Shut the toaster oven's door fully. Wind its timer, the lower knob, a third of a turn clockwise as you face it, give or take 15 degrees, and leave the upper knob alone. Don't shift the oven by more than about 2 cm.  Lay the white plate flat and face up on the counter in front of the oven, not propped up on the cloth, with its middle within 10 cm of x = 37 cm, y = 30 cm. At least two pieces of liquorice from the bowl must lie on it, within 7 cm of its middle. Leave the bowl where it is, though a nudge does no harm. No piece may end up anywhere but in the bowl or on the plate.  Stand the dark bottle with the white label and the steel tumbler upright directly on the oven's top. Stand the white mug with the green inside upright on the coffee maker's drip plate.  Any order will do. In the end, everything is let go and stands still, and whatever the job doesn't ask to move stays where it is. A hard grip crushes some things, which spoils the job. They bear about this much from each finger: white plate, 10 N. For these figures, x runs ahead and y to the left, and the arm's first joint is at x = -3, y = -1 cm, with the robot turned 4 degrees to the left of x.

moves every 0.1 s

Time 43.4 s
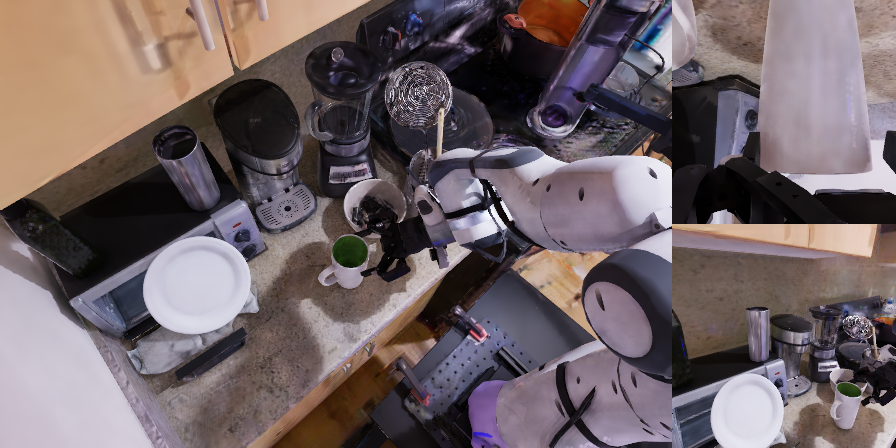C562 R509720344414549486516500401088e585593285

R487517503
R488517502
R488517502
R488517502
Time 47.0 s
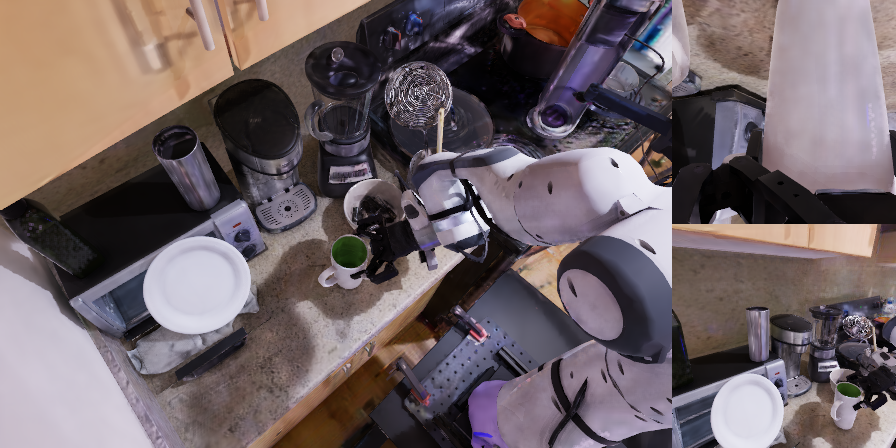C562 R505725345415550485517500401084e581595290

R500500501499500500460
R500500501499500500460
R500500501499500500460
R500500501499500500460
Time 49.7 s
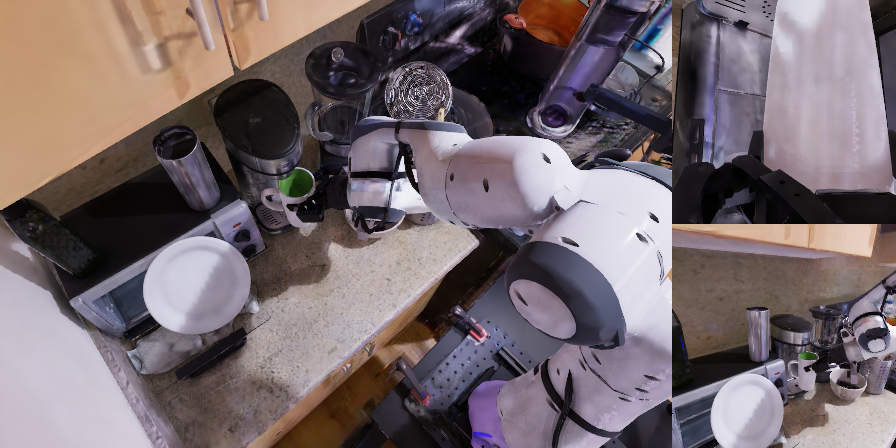C562 R474713383419550531463499407083e568600297

R466501526
R470501520
R475505514
R479509509
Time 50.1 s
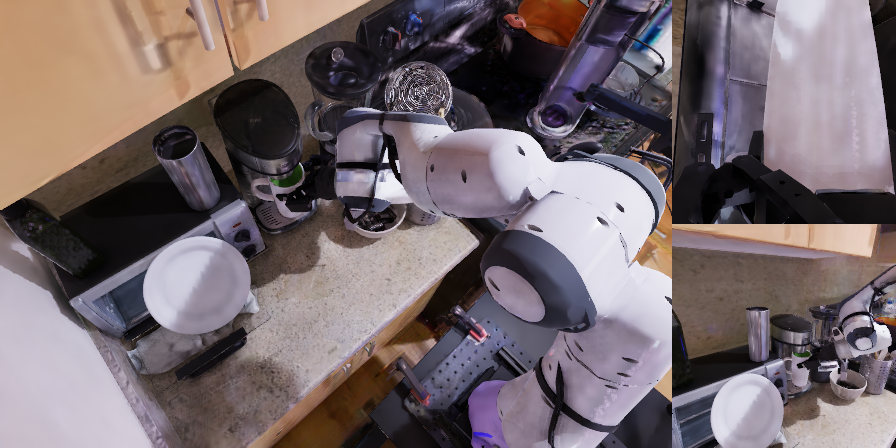C562 R468714390419550532463500407083e564603301

R483511506
R485509504
R487508502
R489507500
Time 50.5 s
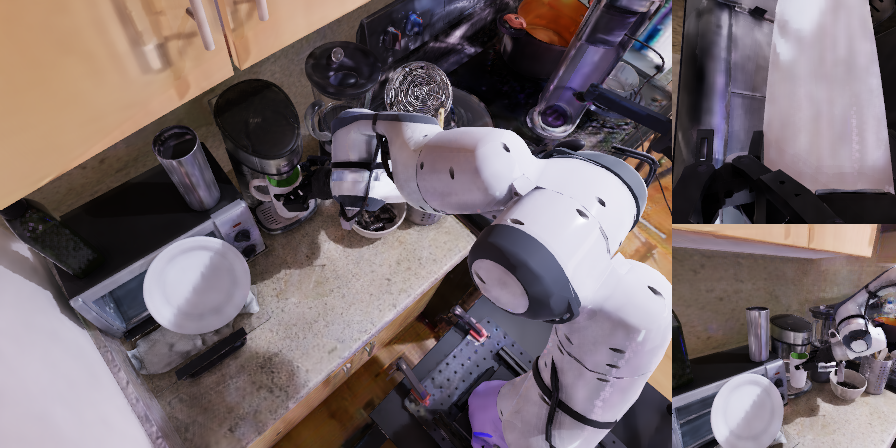C562 R466717391420550532463499407083e561605304

R490507499
R491508498
R491505498
R491502499
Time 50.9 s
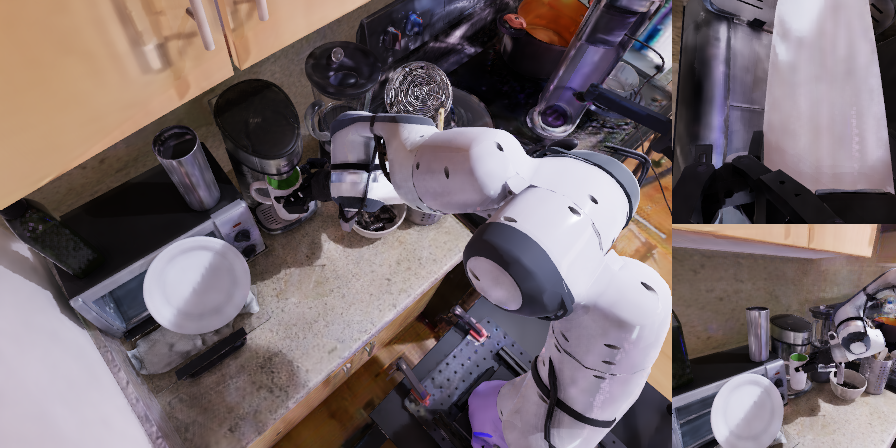C562 R466720391420551531463498407083e561606305

R491500499
R491500498
R491500498
R492500498
R493500499
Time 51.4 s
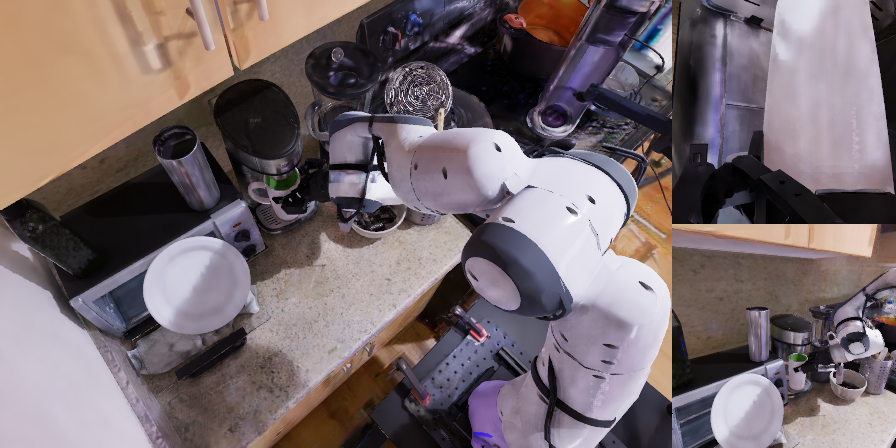C562 R465720391420551531463499407083e560607305

R495500500
R498500501
hold
hold
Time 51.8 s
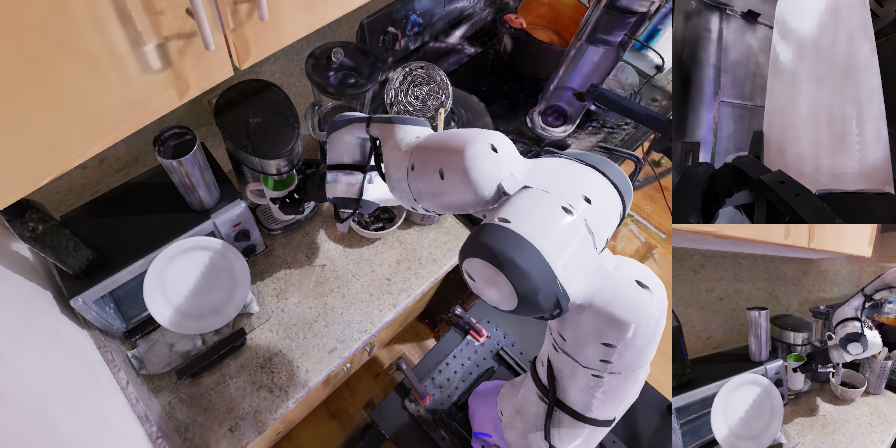C562 R464720391419550531464500407083e559607305

hold
hold
hold
hold
hold
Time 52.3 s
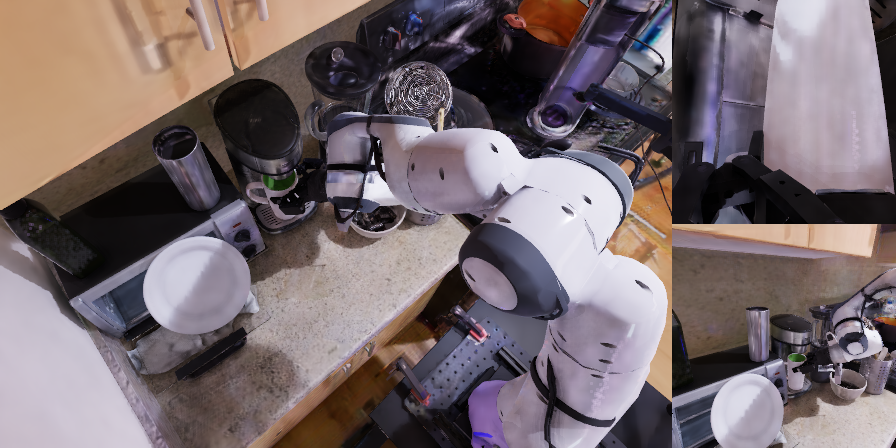C562 R464720391419550532464500407083e559607305

R500500499500500500514
R500500499500500500505
R500500499500500500505
hold
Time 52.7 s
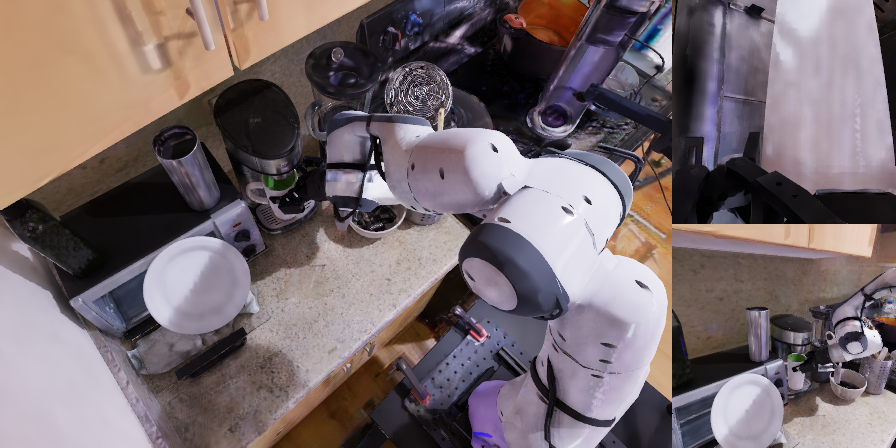C562 R463719392419550532464501407088e559607305

R503503497
R503504497
R503504497
R503504497
R503503497
R502502498
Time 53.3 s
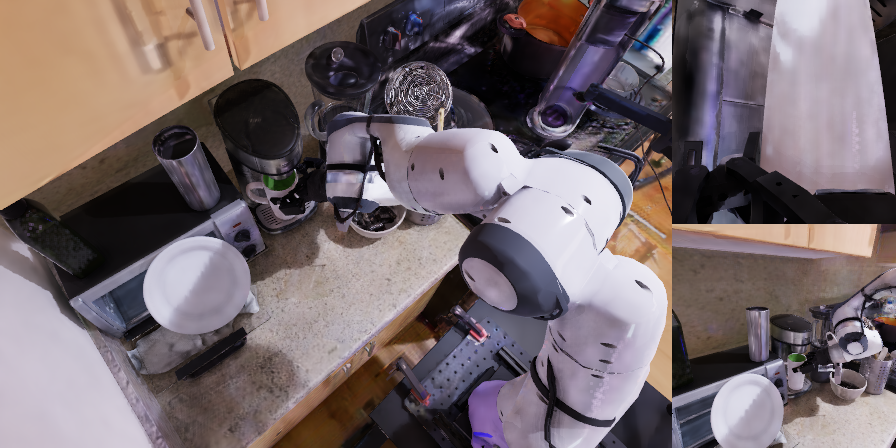C562 R464720391420550532464500407088e559607305

hold
R512499495
R524498491
R522497491
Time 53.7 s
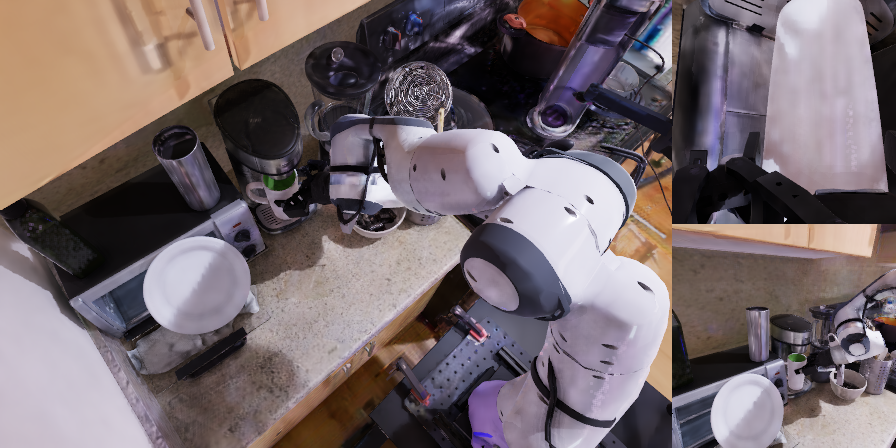C562 R467722390421552532463501407088e560606305

R525493489
R523490488
R523490488
R517491491500499503500
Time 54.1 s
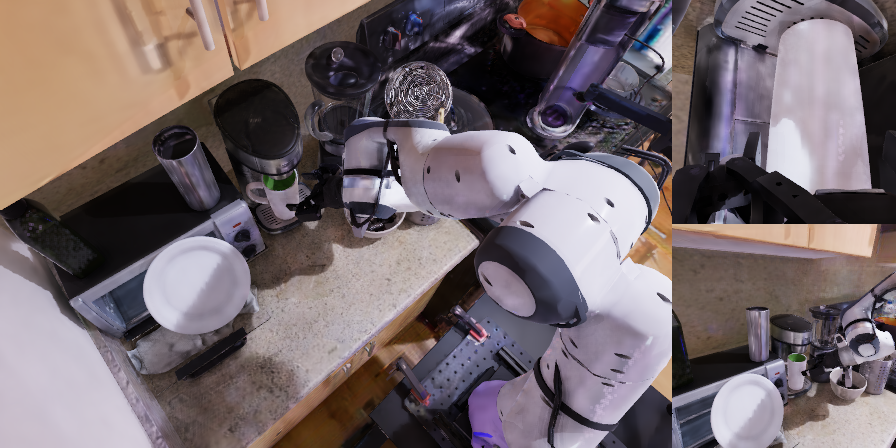C562 R474721388421552532463501407088e563604302

R515491491500499503500
R512492492500499503500
R511492492500499503500
R510492493500499503500
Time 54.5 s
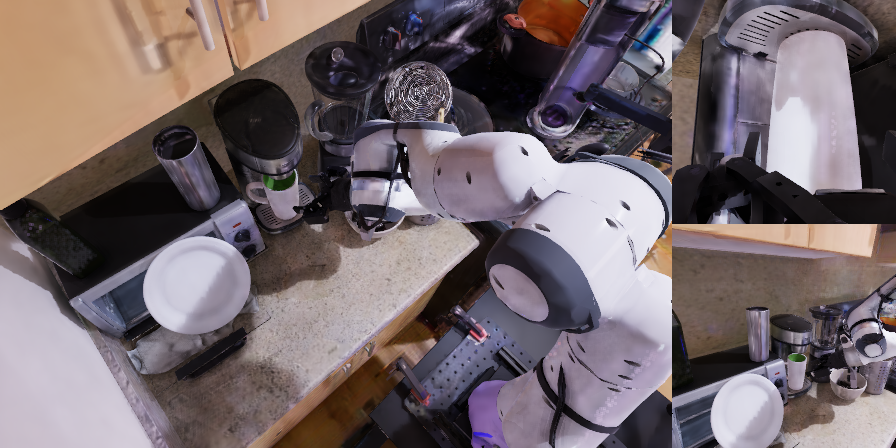C562 R478721386421553533462501407088e566602300

R510492494500499503500
R510492495501498503500
R509492495501498503500
R507493496501498503500
